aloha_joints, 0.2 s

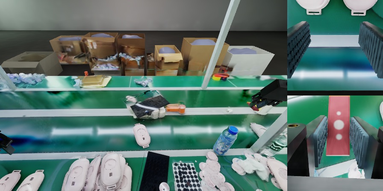R joints 15 12 -86 81 80 23, 602 -594 301, 43 -12 -89, -28 -96 0, 24. L joints -11 -7 -96 90 -101 -1, 389 608 210, -1 0 -100, -3 100 0, 51. Torso joints 243. Base. Camera 107 0 736, 80 0 -61, 0 -100 1
[-0.185, -0.119, -1.676, 1.577, -1.765, -0.011, 0.61, 0.255, 0.203, -1.493, 1.422, 1.395, 0.405, 0.28, 0.243, 0.000, 0.000, 0.000]

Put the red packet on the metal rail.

[-0.185, -0.119, -1.676, 1.577, -1.765, -0.011, 0.62, 0.232, 0.246, -1.458, 1.389, 1.367, 0.440, 0.11, 0.243, 0.000, 0.000, -0.003]
